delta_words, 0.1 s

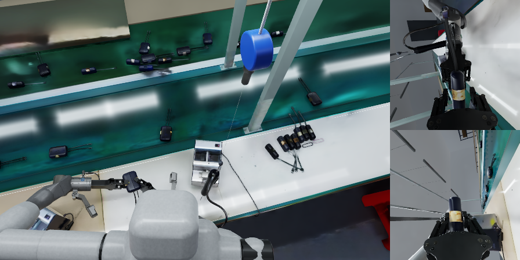R -235 1151 335, -83 -23 50, -29 96 -4, 28. L -278 1140 316, 95 29 9, -29 96 -5, 47. Camera 1296, 2 89 46, 100 -2 0

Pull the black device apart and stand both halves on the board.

R near 1 tipnear 2 tipleft 1 close 15 L right 5 up 1 tipnear 1 tipleft 1 close 1
